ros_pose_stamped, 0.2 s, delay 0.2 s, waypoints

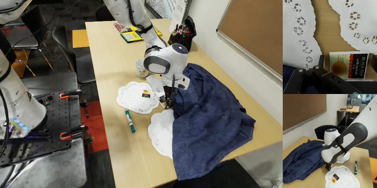R 625 -18 7, 0 0 -100, -4 100 0, 83. Camera 274 -465 654, 29 62 -73, 94 -34 8
pose: {position: {x: 0.6246, y: -0.0183, z: 0.0067}, orientation: {x: -0.018, y: 1.000, z: 0.002, w: 0.000}}
gripper: {position: 0.0826}

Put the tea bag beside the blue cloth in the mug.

pose: {position: {x: 0.6251, y: -0.0189, z: 0.0061}, orientation: {x: -0.020, y: 1.000, z: 0.005, w: 0.001}}
gripper: {position: 0.0799}
